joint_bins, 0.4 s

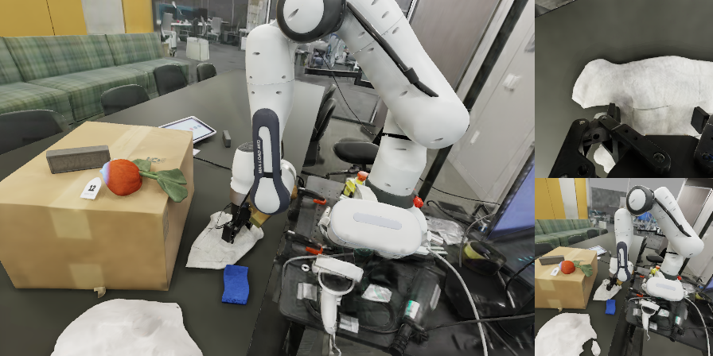R joints 6 48 0 -144 4 194 18, 372 32 9, 1 -1 -100, 28 96 0, 84. Camera 192 656 651, 16 -84 -52, -95 -27 15

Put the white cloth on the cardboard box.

127 127 128 127 127 130 127 124
